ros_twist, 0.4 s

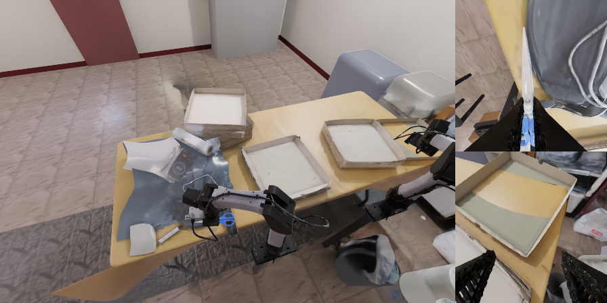R 210 -638 151, 22 -67 -71, -95 -32 1, 85. L 176 548 97, 0 0 -100, 97 -25 0, 14. Camera -122 567 950, 60 -18 -78, -30 -95 0

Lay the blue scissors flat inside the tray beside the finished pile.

right_twist: {linear: {x: 0.028, y: 0.132, z: 0.004}, angular: {x: -0.01, y: -0.01, z: 0.47}}
right_gripper: {position: 0.086}
left_twist: {linear: {x: 0.020, y: -0.112, z: 0.033}, angular: {x: -0.01, y: -0.01, z: -0.09}}
left_gripper: {position: 0.000}
